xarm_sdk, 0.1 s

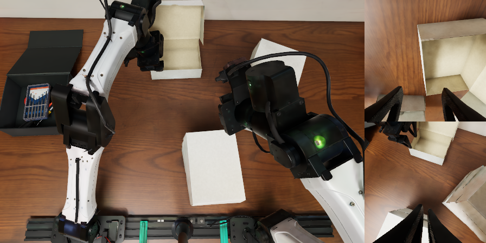R 291 -98 290, 57 31 -76, 46 -89 -2, 3. L 495 67 121, 15 -31 -94, 99 -1 16, 44. Camera 66 13 790, 33 -3 -94, 1 -100 3
right.set_servo_cartesian([291.2, -98.4, 290.4, -178.7, -40.3, 26.8])
right.set_gripper_position(32)
left.set_servo_cartesian([495.0, 66.8, 121.1, 170.3, 17.6, 86.2])
left.set_gripper_position(417)

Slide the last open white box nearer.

right.set_servo_cartesian([290.3, -99.9, 283.5, -179.6, -38.9, 26.6])
right.set_gripper_position(31)
left.set_servo_cartesian([499.0, 66.0, 101.0, 172.7, 19.8, 91.2])
